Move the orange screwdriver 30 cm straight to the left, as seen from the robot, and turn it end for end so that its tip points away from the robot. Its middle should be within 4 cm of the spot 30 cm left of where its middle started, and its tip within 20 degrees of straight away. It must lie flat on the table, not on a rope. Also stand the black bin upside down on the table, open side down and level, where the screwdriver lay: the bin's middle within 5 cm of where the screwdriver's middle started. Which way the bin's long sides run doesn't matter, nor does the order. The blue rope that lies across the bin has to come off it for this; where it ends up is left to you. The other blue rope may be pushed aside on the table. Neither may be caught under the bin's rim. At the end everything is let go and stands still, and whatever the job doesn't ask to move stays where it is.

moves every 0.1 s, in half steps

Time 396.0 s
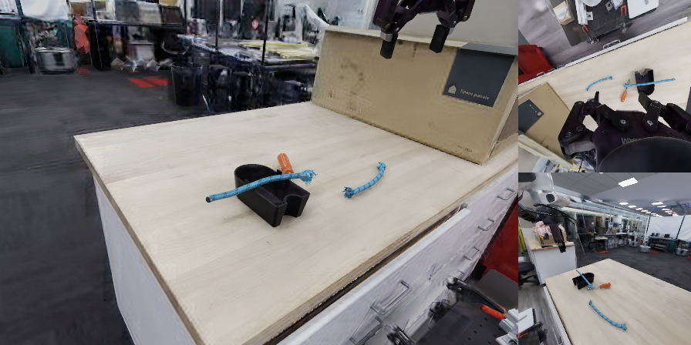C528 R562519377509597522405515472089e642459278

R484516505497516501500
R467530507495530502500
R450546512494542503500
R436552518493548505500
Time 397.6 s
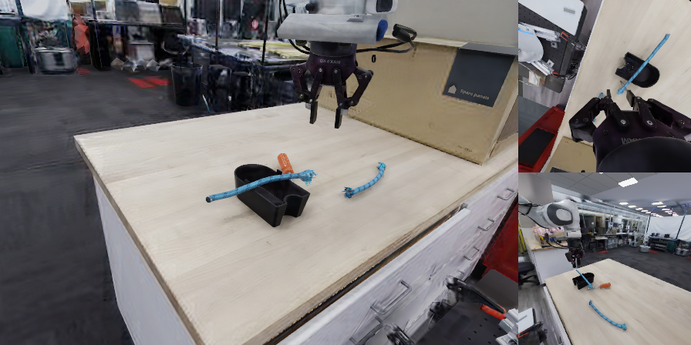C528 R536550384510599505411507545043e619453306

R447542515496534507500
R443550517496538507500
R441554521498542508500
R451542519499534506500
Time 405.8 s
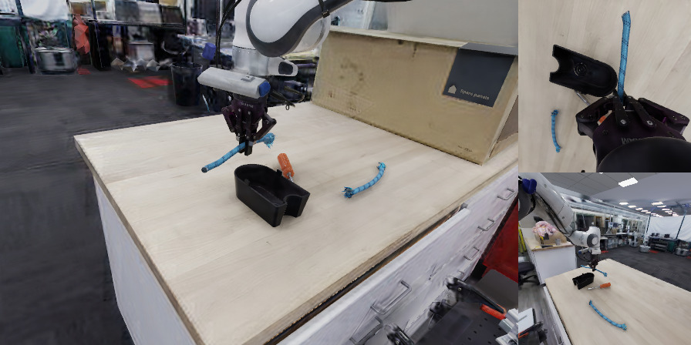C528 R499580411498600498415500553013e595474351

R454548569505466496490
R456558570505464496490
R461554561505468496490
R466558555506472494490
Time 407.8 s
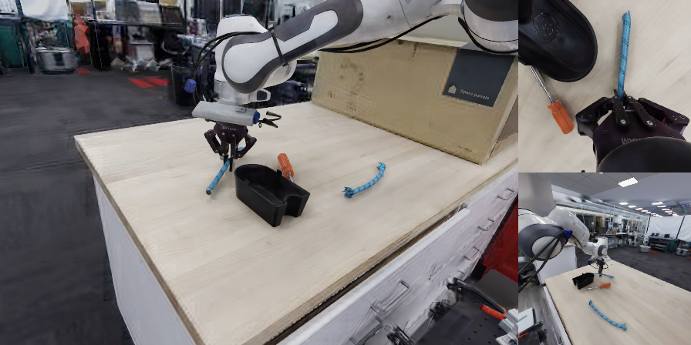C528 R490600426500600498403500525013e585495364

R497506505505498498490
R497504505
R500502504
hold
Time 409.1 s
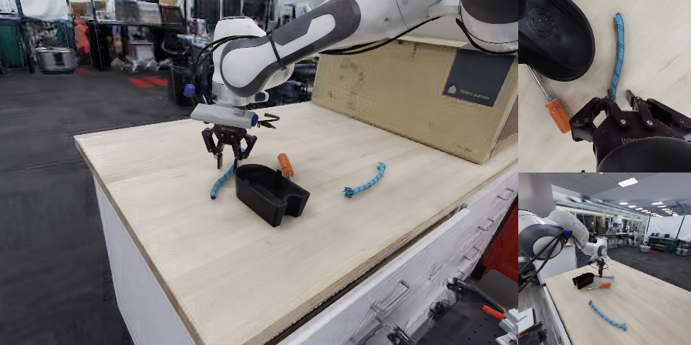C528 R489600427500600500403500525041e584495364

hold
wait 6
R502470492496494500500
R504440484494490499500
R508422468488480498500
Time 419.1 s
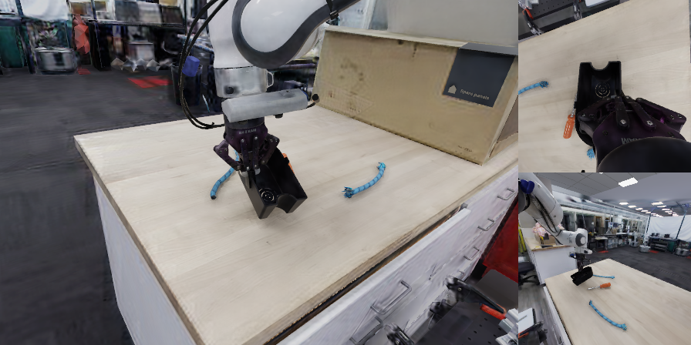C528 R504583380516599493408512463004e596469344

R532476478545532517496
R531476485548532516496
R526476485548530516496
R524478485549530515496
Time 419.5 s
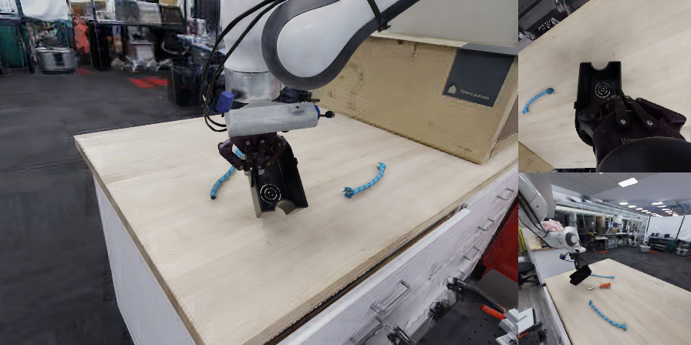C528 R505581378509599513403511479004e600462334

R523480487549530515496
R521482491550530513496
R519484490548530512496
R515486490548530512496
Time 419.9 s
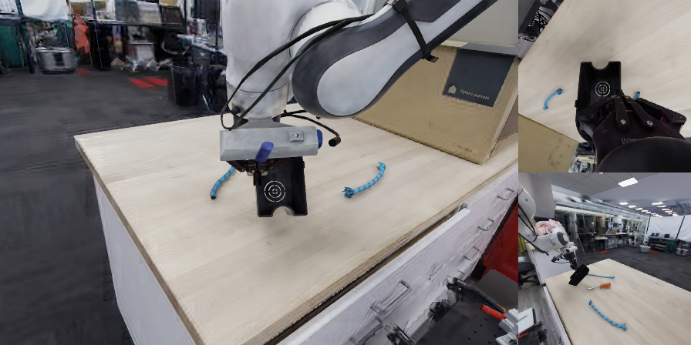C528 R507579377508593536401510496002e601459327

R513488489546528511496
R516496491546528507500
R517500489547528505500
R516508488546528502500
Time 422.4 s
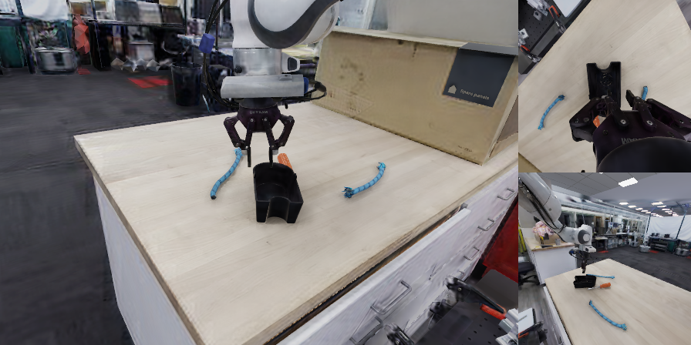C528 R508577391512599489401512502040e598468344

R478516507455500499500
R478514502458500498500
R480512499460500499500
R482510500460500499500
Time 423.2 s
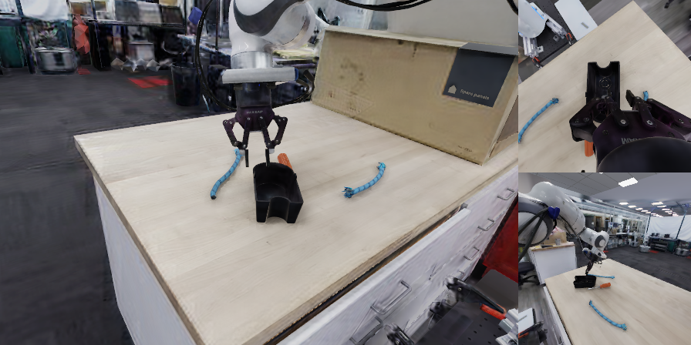C528 R507580395514589456401513496040e593483361

R486508497478502499500
R489502492485502499500
R491498486489502499500
R492496485492502498500
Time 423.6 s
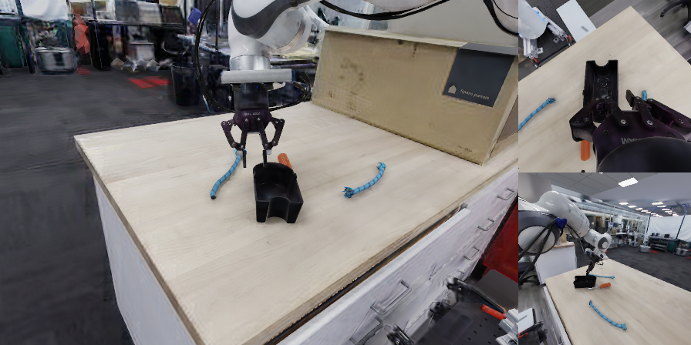C528 R506581396513587452401512495040e591488364

R494496486492502498500
R497500489495502497500
R498504495
R499504497
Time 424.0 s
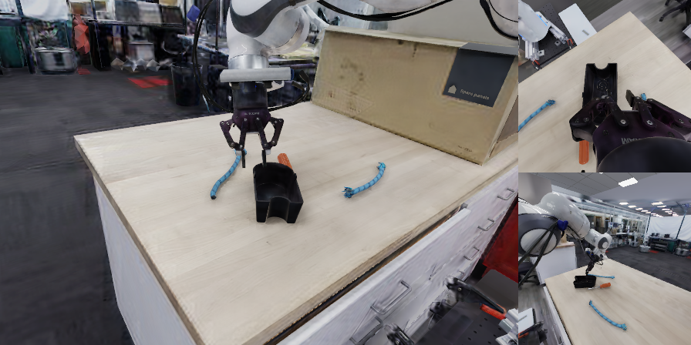C528 R505581395514585450401512494040e591489364

hold
hold
hold
hold
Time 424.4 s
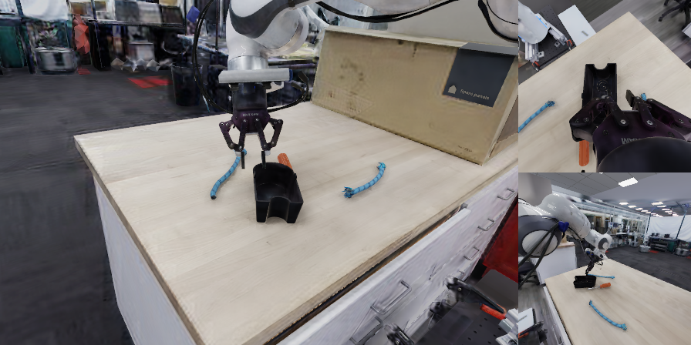C528 R505581395514585449401513495040e591489365

hold
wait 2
R504518488
R508536477
R511550467
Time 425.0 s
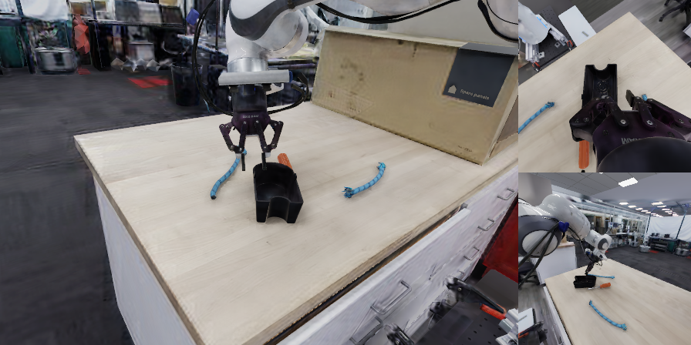C528 R505583393514585449401514495040e591489365

R510558464
R509556466
R511550472
R509540478
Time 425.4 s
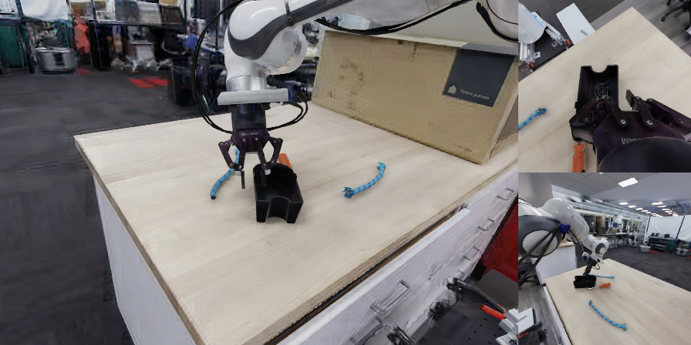C528 R506590388515584448401514494040e591489365

R509532482
R510520490
R509512496
R507506499504502502461
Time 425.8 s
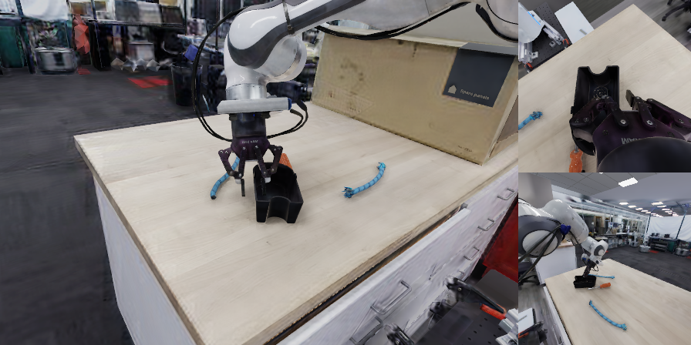C528 R506593387515584448401514494039e591489365

R508504502504502502461
R508504502504502502464
R508504502504502502475
R509502500504502502485
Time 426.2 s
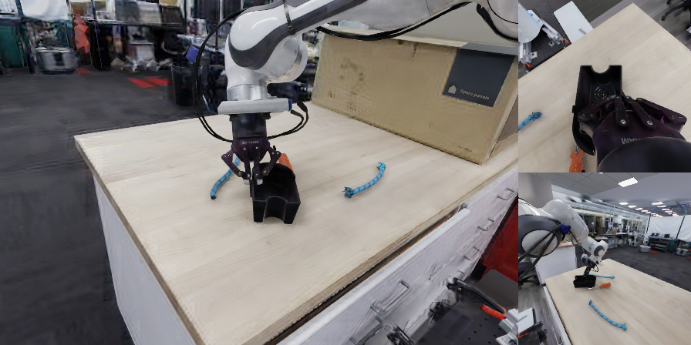C528 R506594387514584448401514495005e591489365

R507500499504502502495
R507500499
R505500498
hold
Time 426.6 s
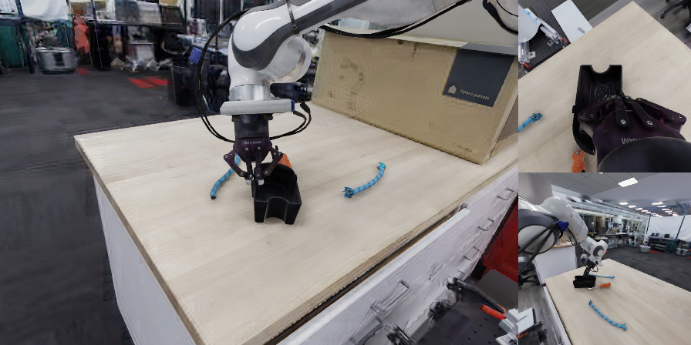C528 R507594387513585450401513496004e592487364

hold
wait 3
R497470501
R497440501
R499440502
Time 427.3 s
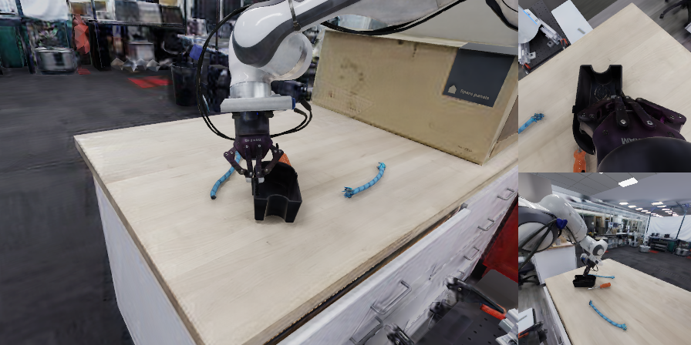C528 R507591387513586450401513497004e593486363

R502450501
R502470501
R501486498
R502492496
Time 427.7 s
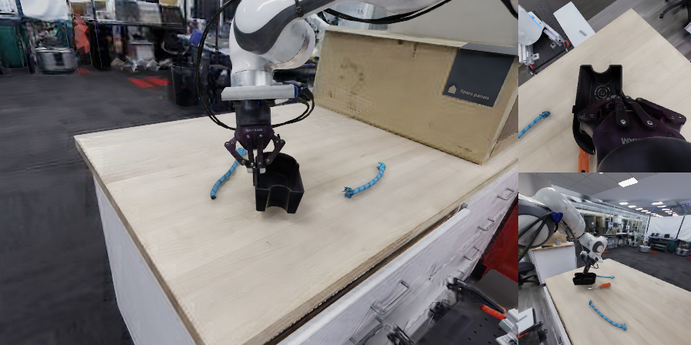C528 R507587387513586451401513497004e593484361

R499494497
R497494501
R495496502
R494498503
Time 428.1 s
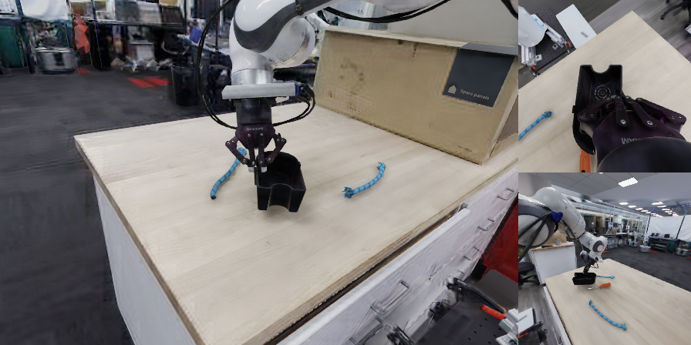C528 R508586387514586450401514496004e593484361

R495502502
R494504499
R494504499
R496504498
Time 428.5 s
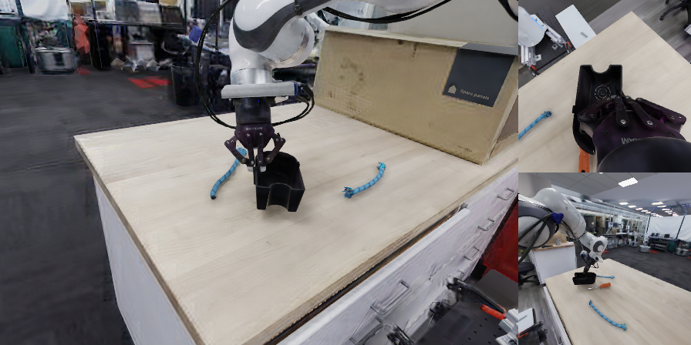C528 R507586387514585450401513496004e593484362

hold
hold
hold
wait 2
R502496496516502500496
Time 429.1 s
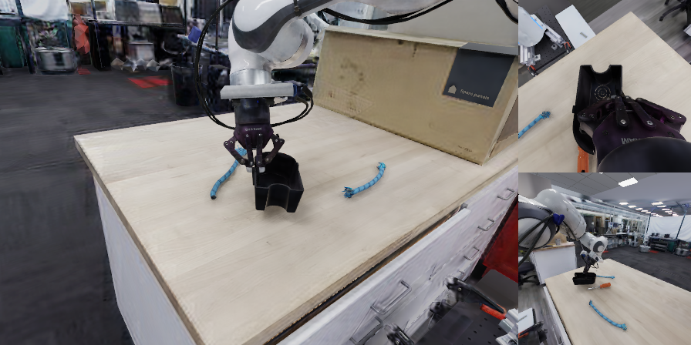C528 R507586387513585449401513496004e593485362

R504494493531504501496
R506490489547506500496
R517486484558508497496
R526482480565508494496
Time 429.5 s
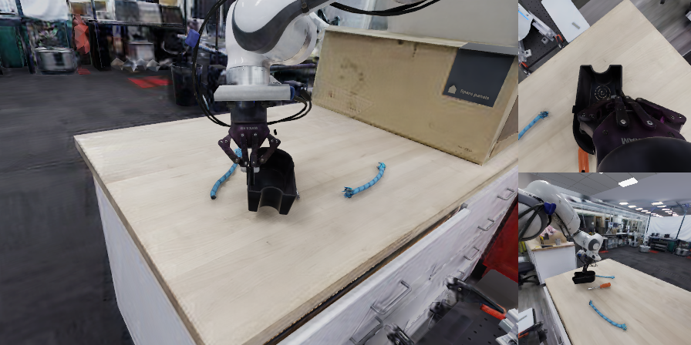C528 R504585385510592463401511501004e594478356

R531480480566510494496
R534480482566510494496
R536482487566510494496
R538482493565510496496
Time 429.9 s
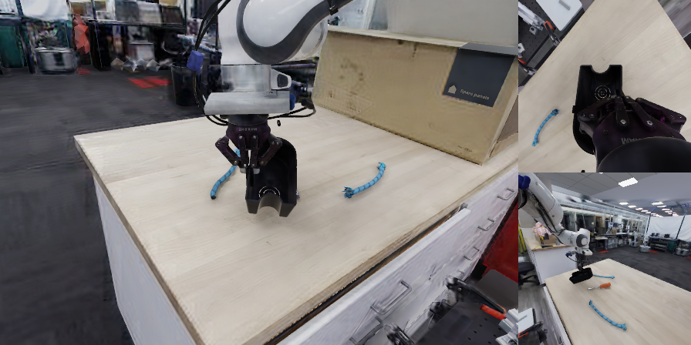C528 R504583381512599490401513508004e596468344

R535482494565508496496
R531482494564508498496
R529484493564508498496
R524486493562506499496
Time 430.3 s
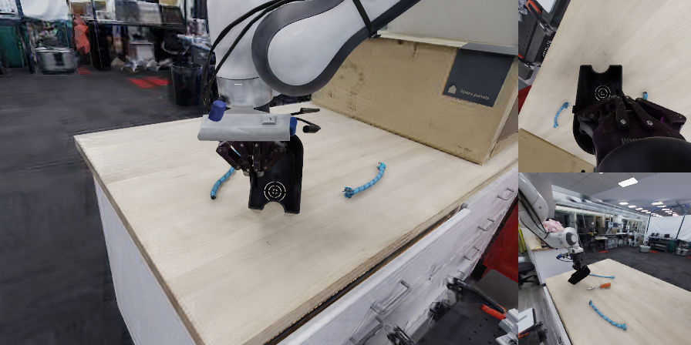C528 R506582379516597518402514516004e597464334

R521486491561506501496
R516490491559504500496
R516494491559504500496
R517498489558504497496
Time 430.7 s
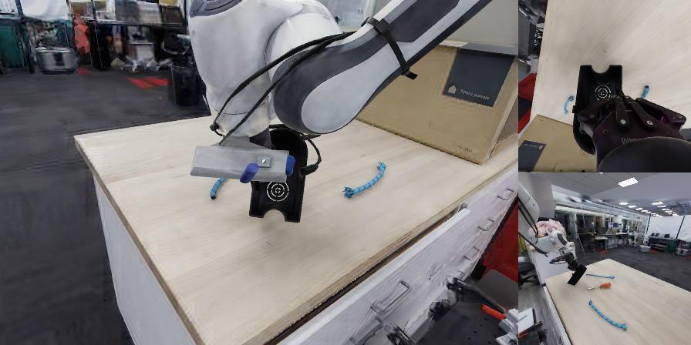C528 R507582377520588544403510522004e595463328

R517502489558504497496
R513508489554502497496
R507518490549502497496
R505518496533500497496
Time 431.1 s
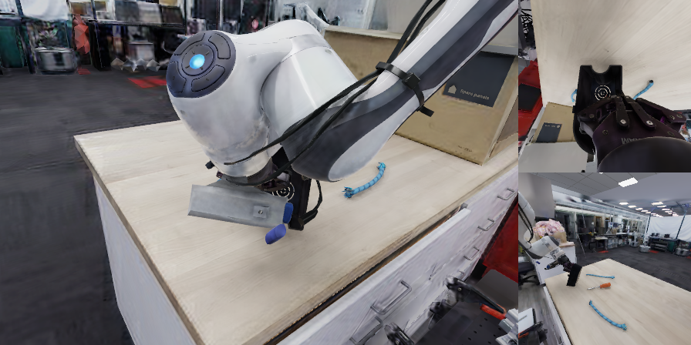C528 R509583374524573564404507527004e591464325

R502520501523498499496
R499518506518498500496
R497514510518498500496
R494516506513498500496
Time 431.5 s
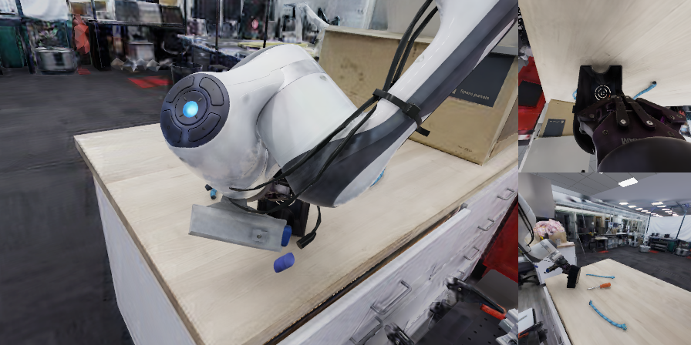C528 R510586373525567570404506529004e587466325

R494518503509496500496
R491520504506496501496
R493512505506496501496
R493508505506496501496
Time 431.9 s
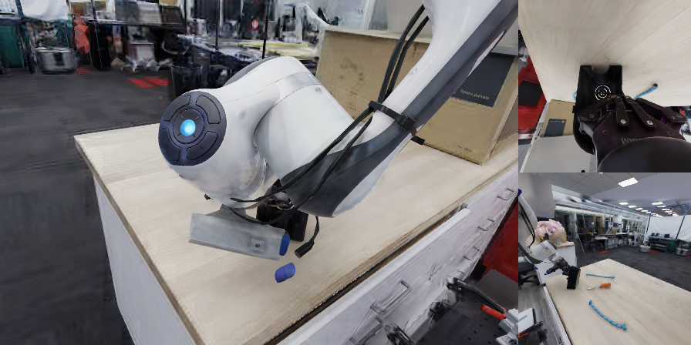C528 R510588373526566570405506529004e586467326

R491504504504496500496
R491504504504496500496
R493504505504494500496
R494504503504494500496
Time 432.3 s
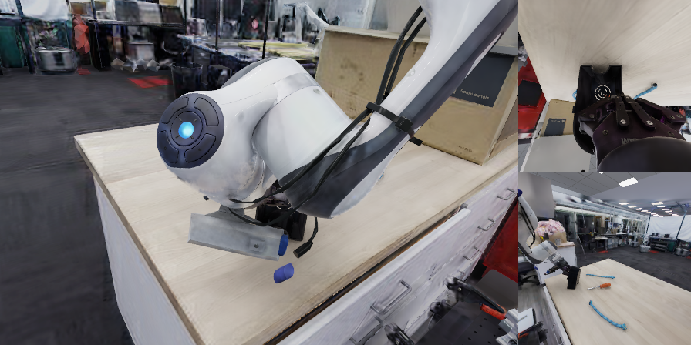C528 R510588374525566571404506529004e585467326

R495504502
R496504500
hold
hold
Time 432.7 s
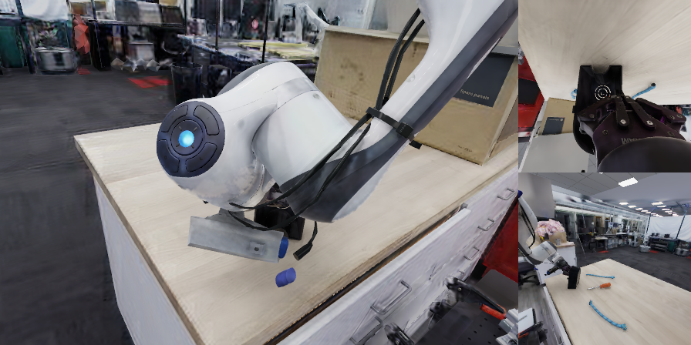C528 R509588374524564573404505527004e584468326

hold
hold
R501502498499500502531
R501502498499500502531
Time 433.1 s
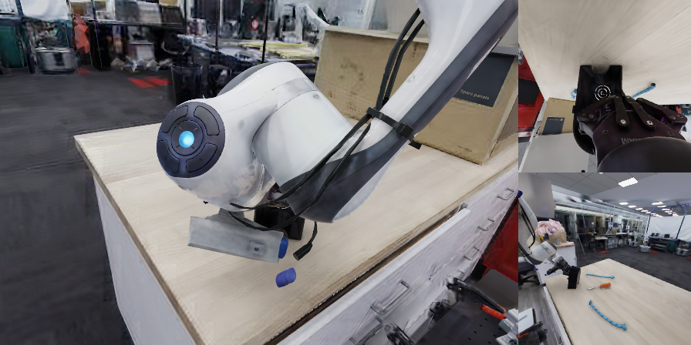C528 R509588374524564573404505527012e584468326

R501502498499500502528
R503502499499500502519
R503502499499500502509
hold
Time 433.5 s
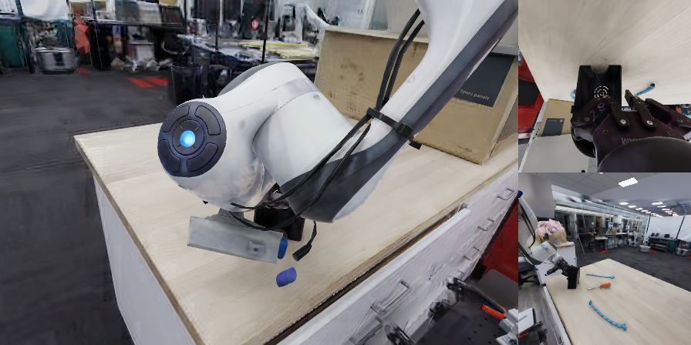C528 R509589374524565572404504527036e585468326

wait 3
R502496501
R502496501
R502496501
R492476480
R482456457
R460438447493496501500
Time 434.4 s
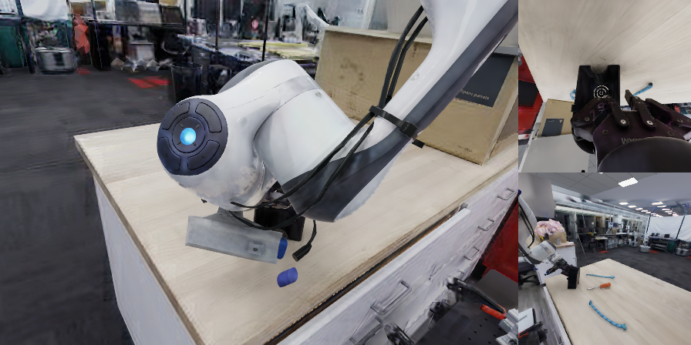C528 R507587372522565573404503526036e585467325

R442426442487496500500
R431426468478492499500
R426434495470490500500
R437452507470492500500
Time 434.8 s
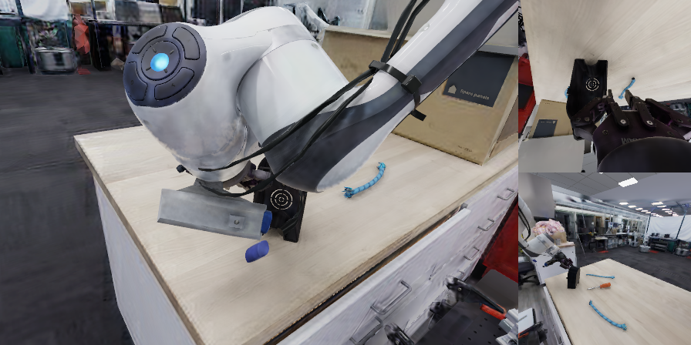C528 R497576368516571568402502521036e588465323

R450468535464490499523
R459478551459486501523
R469484549463486501520
R488488561465486502510
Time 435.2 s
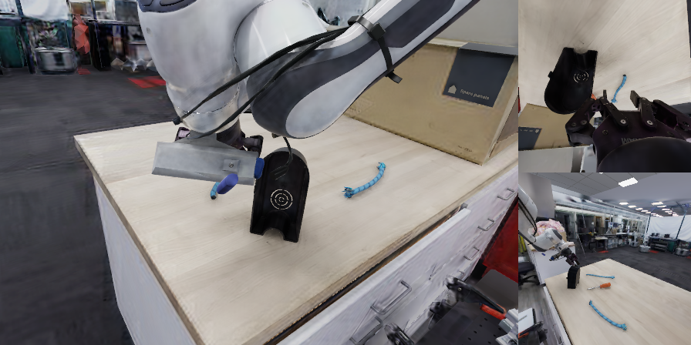C528 R492573378510581557401502515059e591464327

R501494562465486502500
R511498565463486501500
R522502569465488502500
R530504571468488501500
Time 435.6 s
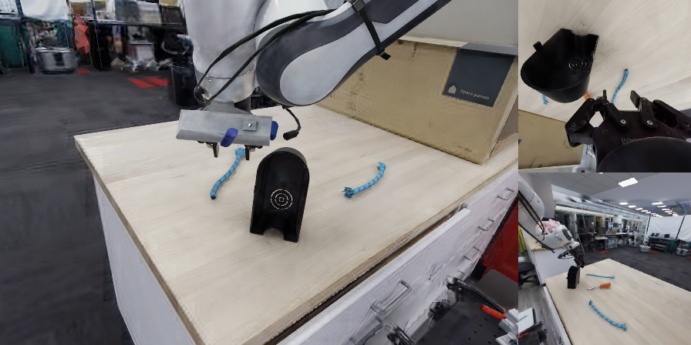C528 R494572390506589544400502508059e595464331

R534508568470488502500
R526508545475490500500
R530512541477490501500
R535516541475490500500
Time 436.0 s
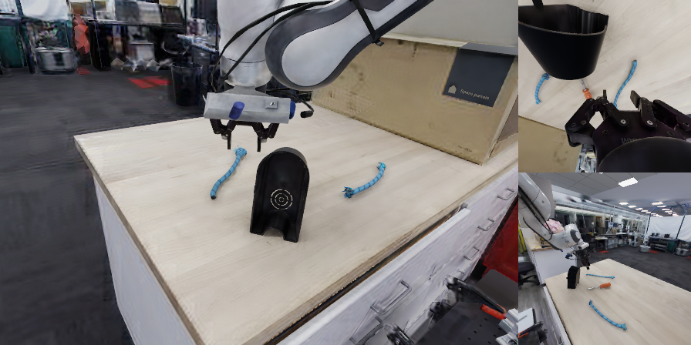C528 R500573401503594535400502504059e598464335

R542522549473488499500
R535518541478490499500
R536524544477490501500
R537530542476490503500
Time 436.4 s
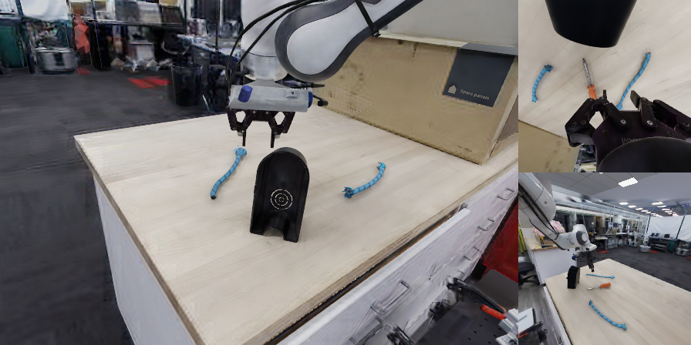C528 R507575410502596527400502499059e601464339

R540534548474490502500
R530530537478492502500
R531532539477492501500
R531534539474490502500
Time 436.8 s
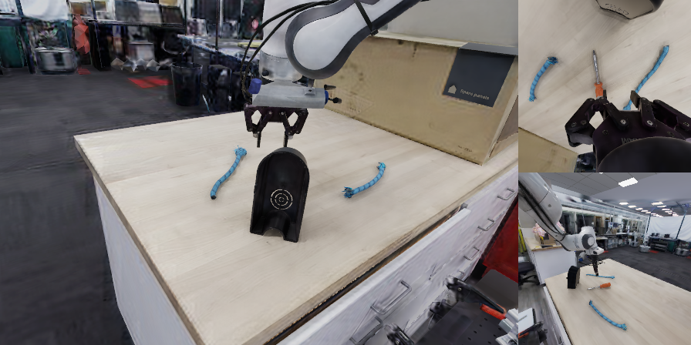C528 R516578418501598519400502496059e604465343

R535534546473490504500
R527530539476492503500
R522528535477492501500
R515526524479492500500
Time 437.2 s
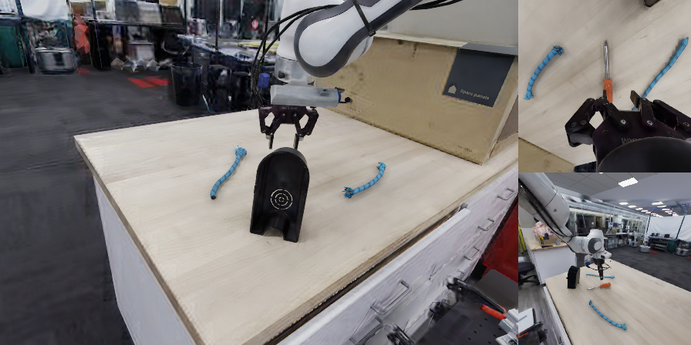C528 R523582425500599512400501493059e606467348

R511524517479492500500
R509520514479494500500
R506518510481494501500
R502514508482496500500
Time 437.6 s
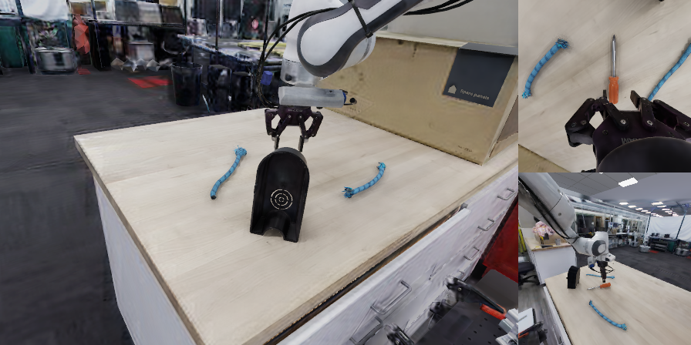C528 R527585429500600507400500491059e607468351

R500512504484496500500
R498512504484496500500
R499512502484496500500
R499512502484496500500
